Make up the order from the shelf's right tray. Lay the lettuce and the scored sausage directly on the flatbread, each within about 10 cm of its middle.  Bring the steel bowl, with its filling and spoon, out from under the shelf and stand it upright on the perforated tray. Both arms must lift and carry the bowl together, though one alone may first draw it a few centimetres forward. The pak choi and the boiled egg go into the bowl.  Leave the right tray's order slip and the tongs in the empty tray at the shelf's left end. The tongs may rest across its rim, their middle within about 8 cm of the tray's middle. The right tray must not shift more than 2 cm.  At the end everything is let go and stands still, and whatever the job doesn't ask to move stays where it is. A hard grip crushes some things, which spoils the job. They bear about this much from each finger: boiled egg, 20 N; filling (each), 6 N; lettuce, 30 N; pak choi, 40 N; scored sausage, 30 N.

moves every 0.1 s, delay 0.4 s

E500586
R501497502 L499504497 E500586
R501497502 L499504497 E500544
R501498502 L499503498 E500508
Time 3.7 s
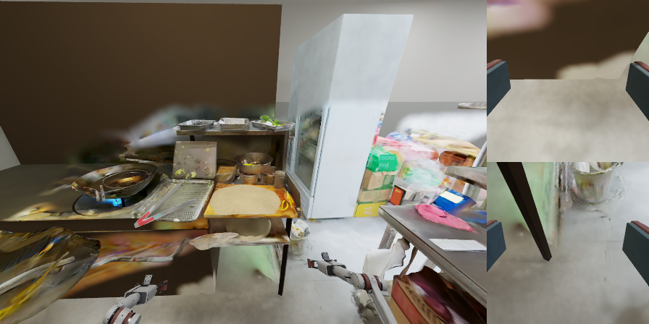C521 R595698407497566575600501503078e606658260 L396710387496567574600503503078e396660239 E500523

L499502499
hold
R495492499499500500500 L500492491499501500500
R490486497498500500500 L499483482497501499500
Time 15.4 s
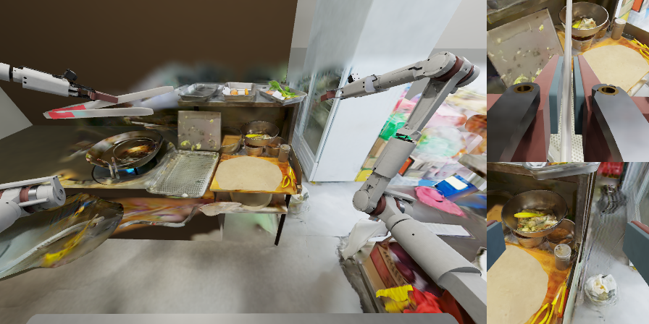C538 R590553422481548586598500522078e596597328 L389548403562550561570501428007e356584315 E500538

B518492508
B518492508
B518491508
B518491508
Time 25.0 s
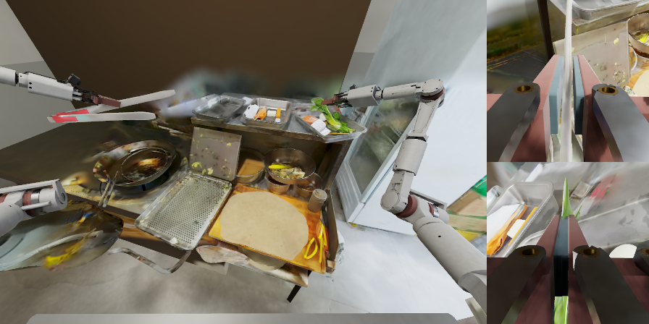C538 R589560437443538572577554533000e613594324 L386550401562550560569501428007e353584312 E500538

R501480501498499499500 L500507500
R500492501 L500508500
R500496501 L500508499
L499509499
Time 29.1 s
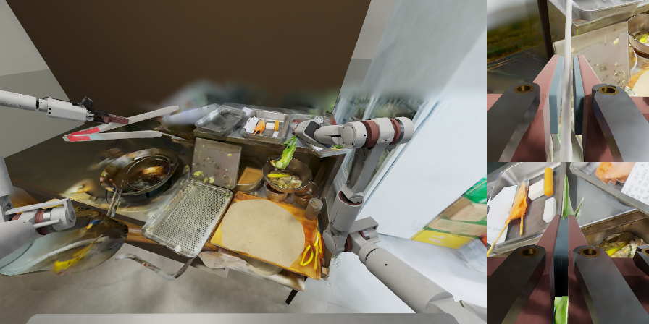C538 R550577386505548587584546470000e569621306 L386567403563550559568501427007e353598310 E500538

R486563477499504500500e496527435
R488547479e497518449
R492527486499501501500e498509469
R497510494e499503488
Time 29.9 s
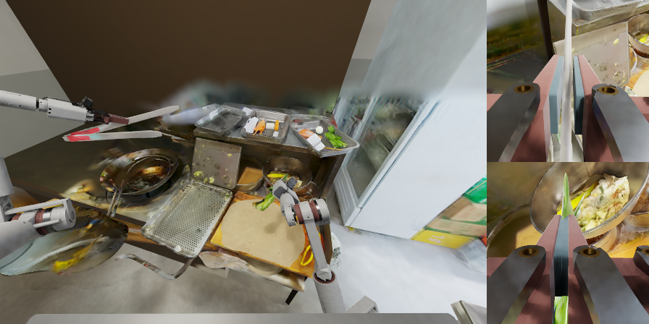C538 R543627377519551584574549454000e564649261 L386567403563550559568501427007e353598310 E500538

R501501507501499499500e502500501
R505505526e505499508
R511511549501497499500e507496516
R519515567503496499500e511495522
R528520575503497501500e513494525
R534520576503498504500e513491528
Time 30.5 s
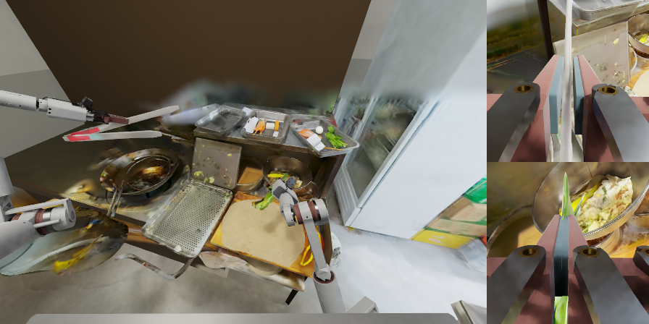C538 R542628380518550585575549455000e565649262 L386567403563550559568501427007e353598310 E500538

R538517571504499506500e513491527
R538513561505500506500e513491524
R533509545504501505500e510492519
R522505526502501503500e506495512
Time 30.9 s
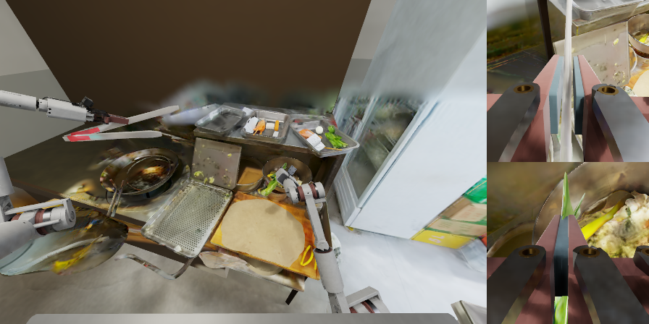C538 R551634408513546588577552462000e569647270 L386567403563550559568501427007e353598310 E500538

R509501510e503497505
R501500502
hold
hold
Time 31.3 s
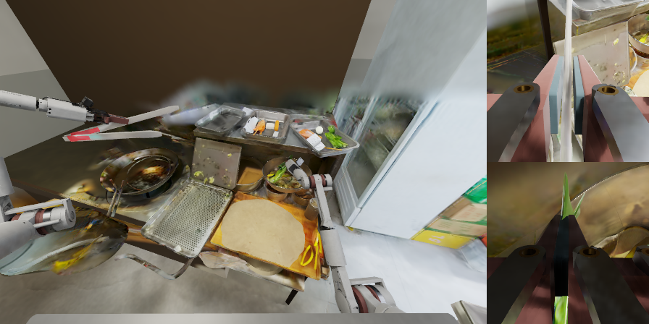C538 R565640430510541591572560465000e573644279 L386567403563550559568501427007e353598310 E500538

hold
R503502506501500501500
R506505513
R508508515
R508508515501500501500
R507512512
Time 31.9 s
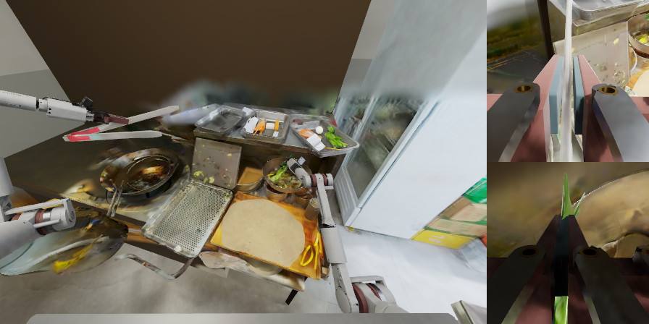C538 R566640432509541591572560466000e574643280 L386567403563550559568501427007e353598310 E500538

R505517509e510500503
R503519506e509501501
R502519505
R502517503
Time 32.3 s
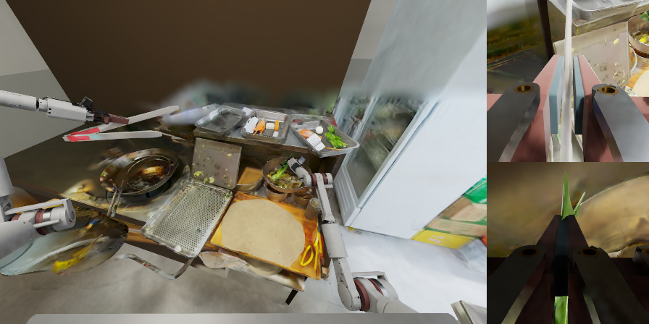C538 R568643438509540591571562467000e577643283 L386567403563550559568501427007e353598310 E500538

R501514502
R501507501500500500532
R500502500500499500532
R500500500500500500524
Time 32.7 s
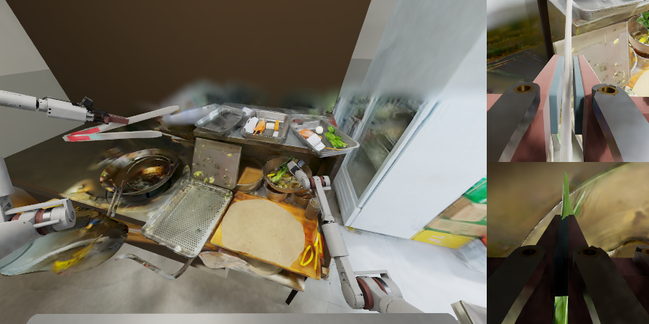C538 R570651441509539592571562467000e580643283 L386567403563550559568501427007e353598310 E500538

R501500500500500500506
hold
hold
hold
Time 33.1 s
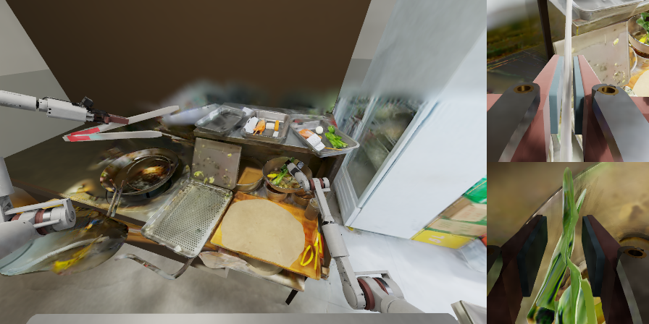C538 R570653441508539592571562467028e580643283 L386567403563550559568501427007e353598310 E500538

R497494492
R494488483500500499500
R490480473500500496500
R486475466500500493500
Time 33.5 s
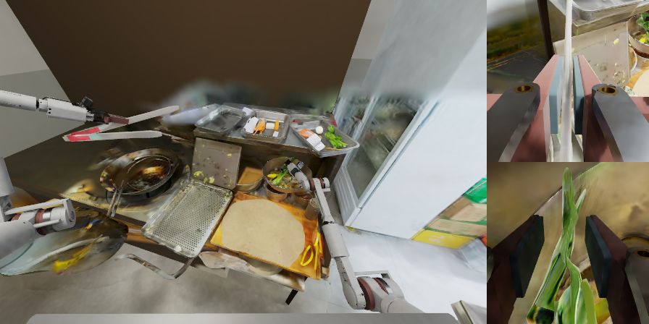C538 R570653441508539592571562467031e580643282 L386567403563550559568501427007e353598310 E500538

R484471461501500492500
R482471459501499491500
R482471458501499490500
R483470459501500491500
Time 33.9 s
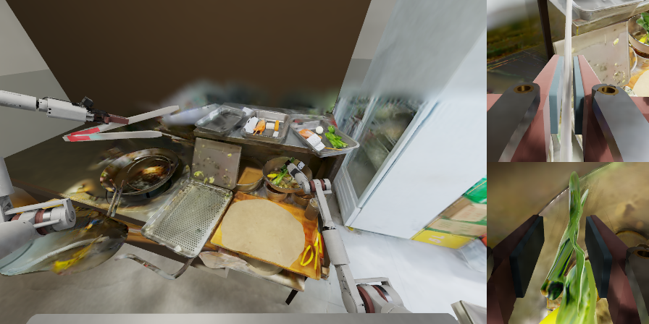C538 R568648433510539591574559466031e578645278 L386567403563550559568501427007e353598310 E500538

R483471459499499491500e498504488
R482470459498499491500e502502495
R483469459496499490500
R483469459493499491500
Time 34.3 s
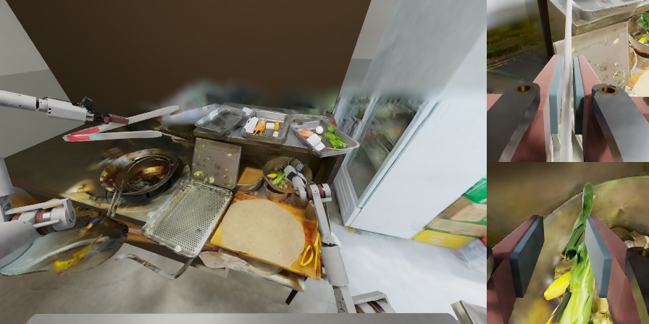C538 R561635416516536592581548467031e572648269 L386567403563550559568501427007e353598310 E500538

R482468459492499492500
R482467460491499492500e487486525
R488463463491500493506e492481539
R497456468492500493506
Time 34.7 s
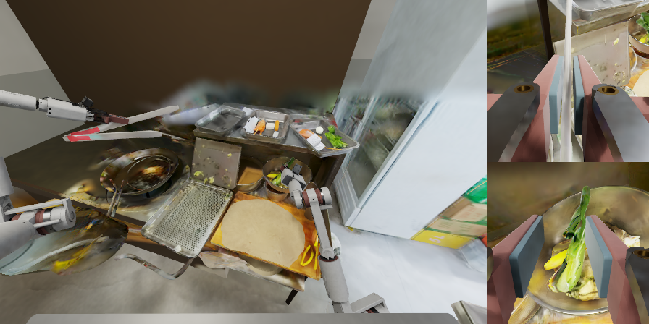C538 R555625398520540589588533465031e569648267 L386567403563550559568501427007e353598310 E500538

R509454477493502495516
R519453485494503497513e500464555
R524452490495503498521e512459562
R529449492496504497514
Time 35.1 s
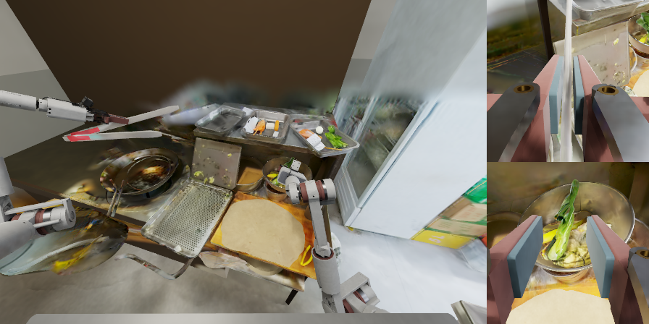C538 R550611381526551582591517461034e562642277 L386567403563550559568501427007e353598310 E500538

R528452492495504497520
R526454492495503498513e510451546
R521462493497503498515e513458537
R519468495498503498509
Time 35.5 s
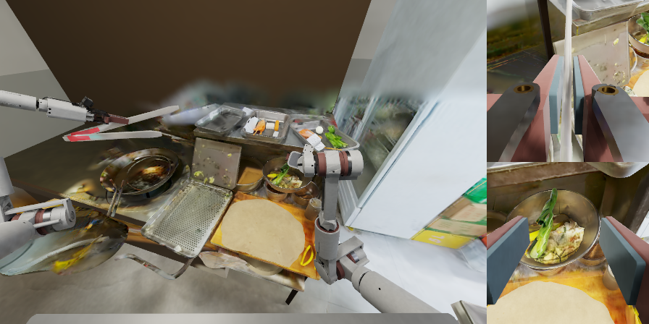C538 R558593373532557575590507456055e561627298 L386567403563550559568501427007e353598310 E500538

R509484497498501499506
R503493501
hold
hold
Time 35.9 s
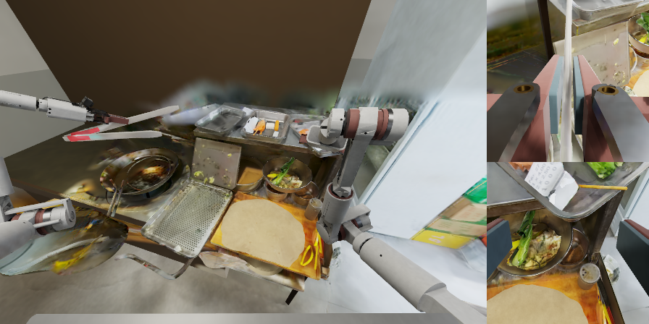C538 R568577370538561569587501451074e563610314 L386567403563550559568501427007e353598310 E500538

hold
R503500505499498500500e502500500
R511503519496493498500e508502501
R523508536493488497500e515504502
R533513548492484498500e522505502
R540516554494480500500e527506502
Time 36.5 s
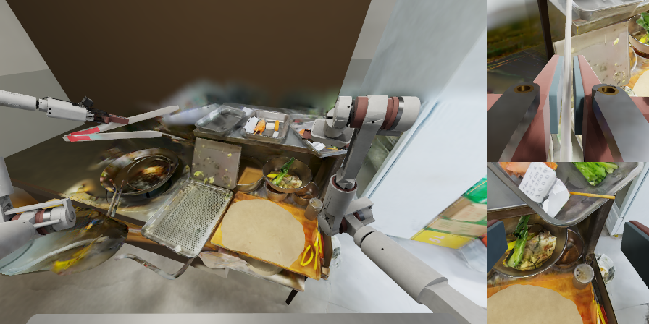C538 R570574370538562569587500451077e565607317 L386567403563550559568501427007e353598310 E500538

R544517554497479503500e529506501
R546515549500481505500e529505501
R543510540503485505500e526504501
R536506530504489504500e521503500
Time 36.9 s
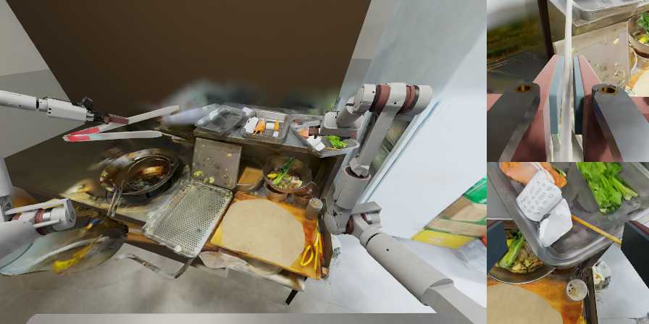C538 R580577386526567570596493472077e571608317 L386567403563550559568501427007e353598310 E500538

R523504517503494503500e513502499
R509501506e505501499
hold
hold
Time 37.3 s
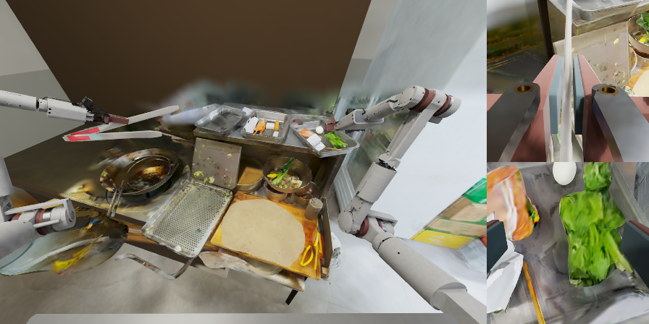C538 R597582406503566575600498499077e582610317 L386567403563550559568501427007e353598310 E500538

hold
hold
R502510503
R503520507
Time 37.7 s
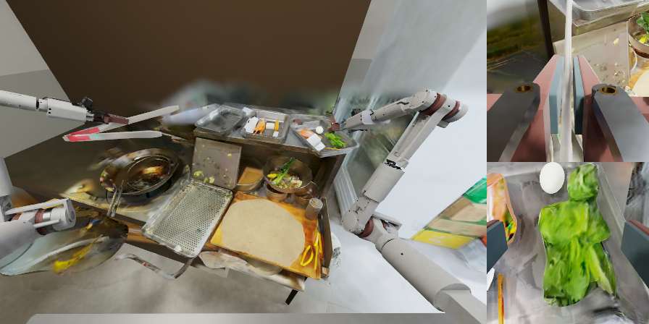C538 R601583408499565576600500502077e585611317 L386567403563550559568501427007e353598310 E500538

R501529506
R500531505
R498526502
R498519500
R498510500500500501494
R499503500500500501494
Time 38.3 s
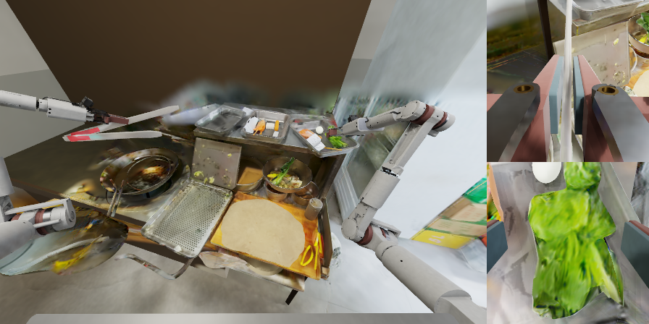C538 R602591411499564577600499502077e584616314 L386567403563550559568501427007e353598310 E500538

R500500500500500500488
R500500500500500500488
R500499500500500500488
R500499500500500500488
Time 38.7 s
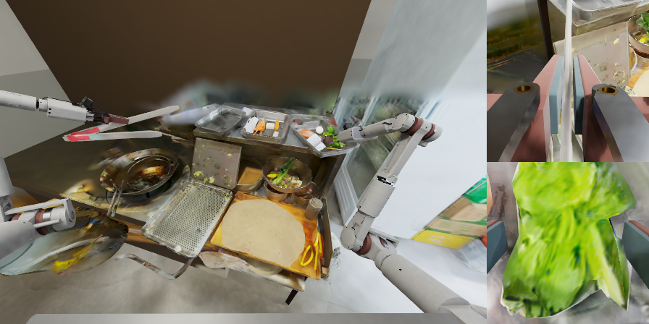C538 R601598411498565576600500502074e583621310 L386567403563550559568501427007e353598310 E500538

R500500500500500500488
R500500500500500500488
R500499500500500500488
R500500500500500500494
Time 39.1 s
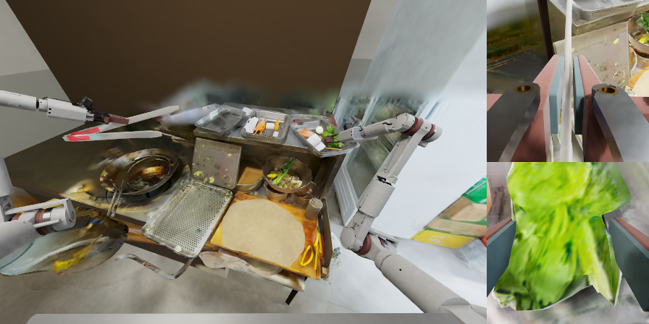C538 R601598412499564576600500502059e583621310 L386567403563550559568501427007e353598310 E500538

R500500500500500500494
R500495500500500500494
R500492500500500500504
R500484500
